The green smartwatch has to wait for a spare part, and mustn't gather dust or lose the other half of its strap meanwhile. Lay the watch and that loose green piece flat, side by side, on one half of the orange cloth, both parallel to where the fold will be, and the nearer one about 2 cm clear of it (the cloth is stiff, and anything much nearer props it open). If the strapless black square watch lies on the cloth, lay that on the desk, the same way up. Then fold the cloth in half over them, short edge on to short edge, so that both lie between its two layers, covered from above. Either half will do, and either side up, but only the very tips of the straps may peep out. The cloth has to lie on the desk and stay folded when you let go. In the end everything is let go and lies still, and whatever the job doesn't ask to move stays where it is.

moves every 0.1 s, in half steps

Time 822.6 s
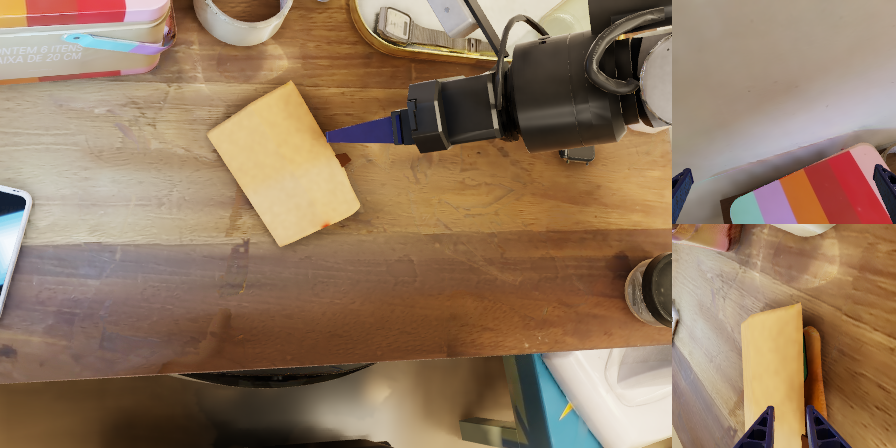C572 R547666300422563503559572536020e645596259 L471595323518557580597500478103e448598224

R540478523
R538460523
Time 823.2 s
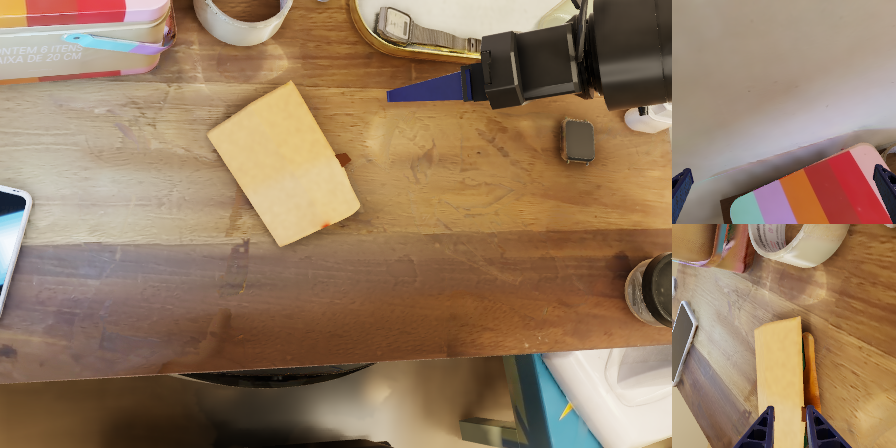C572 R556653306423563503560572536020e652589260 L471595323518557580597500478103e448598224

R506484502
R502494502
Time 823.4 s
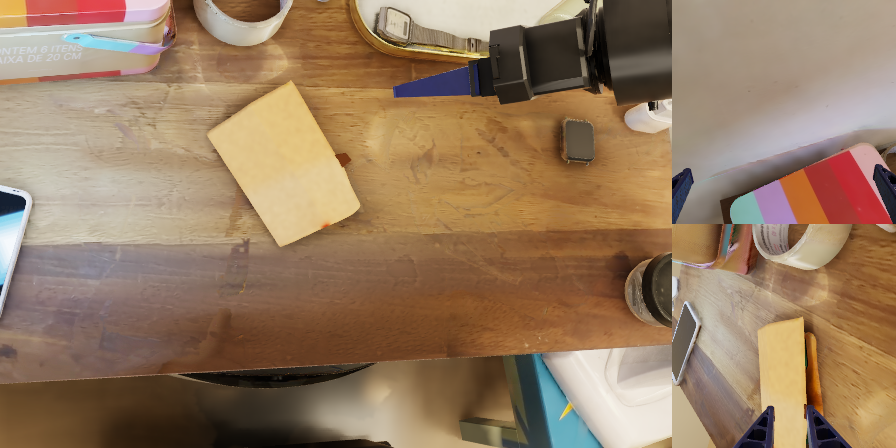C572 R556652306423563503560572536020e652588260 L471595323518557580597500478103e448598224

hold
hold
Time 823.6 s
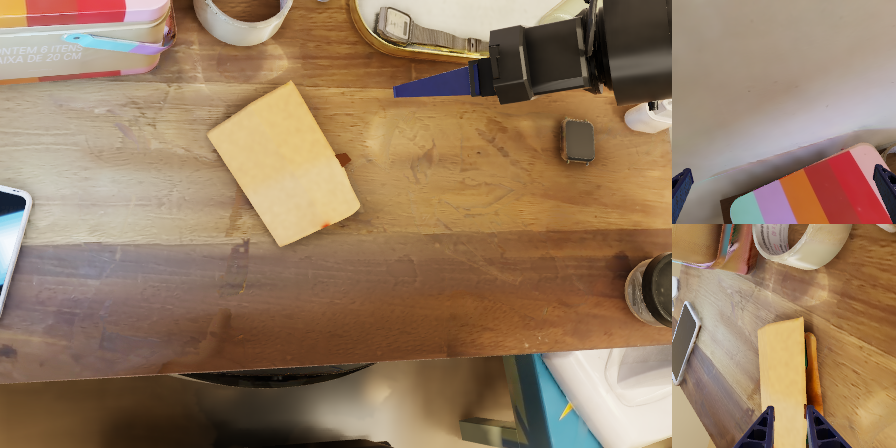C572 R556652306423563503560572536020e652588260 L471595323518557580597500478103e448598224

hold
hold
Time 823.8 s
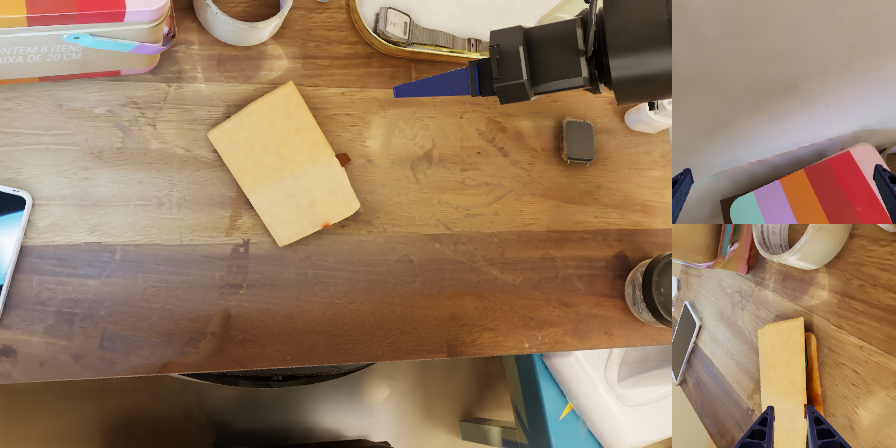C572 R556652306423563503560572536020e652588260 L471595323518557580597500478103e448598224

hold
hold
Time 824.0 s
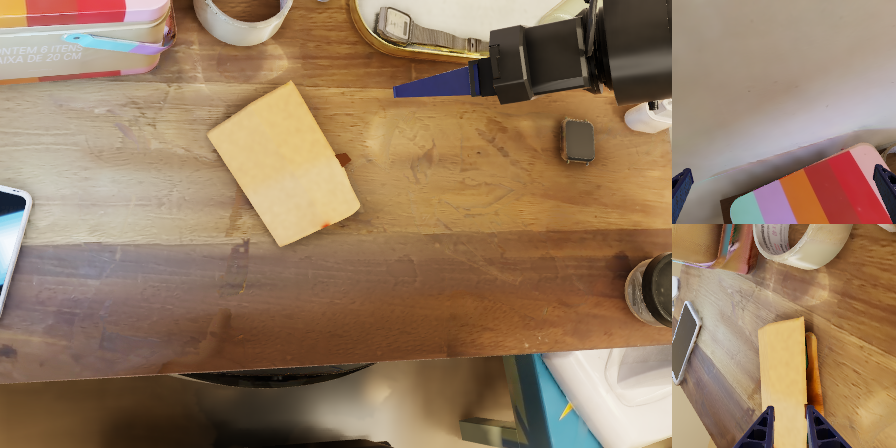C572 R556652306423563503560572536020e652588260 L471595323518557580597500478103e448598224

hold
hold
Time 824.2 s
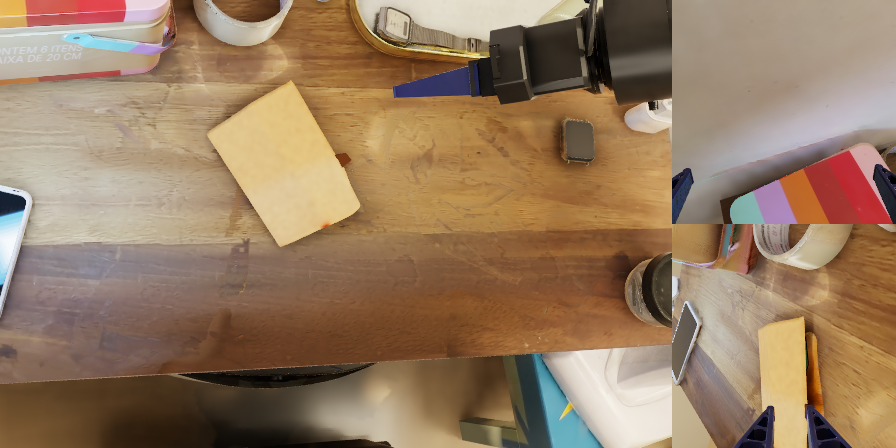C572 R556652306423563503560572536020e652588260 L471595323518557580597500478103e448598224

hold
hold
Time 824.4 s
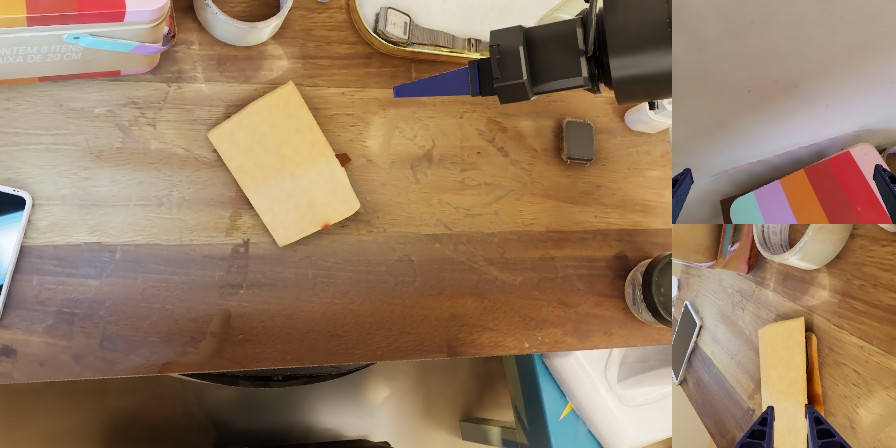C572 R556652306423563503560572536020e652588260 L471595323518557580597500478103e448598224

hold
hold
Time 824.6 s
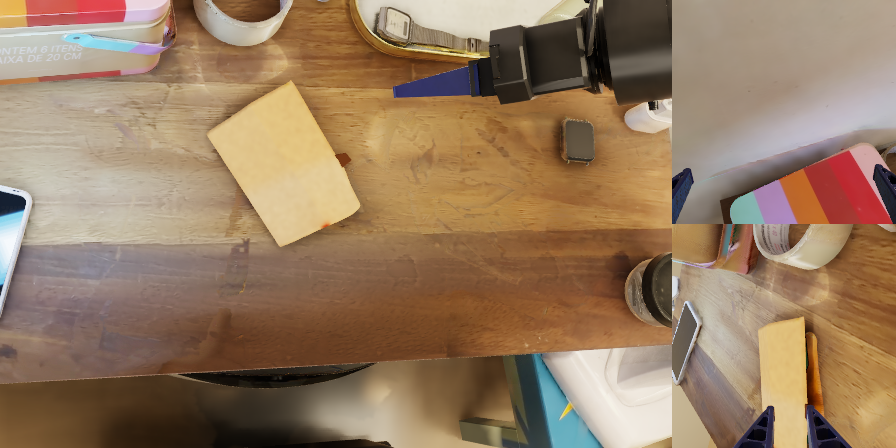C572 R556652306423563503560572536020e652588260 L471595323518557580597500478103e448598224

done
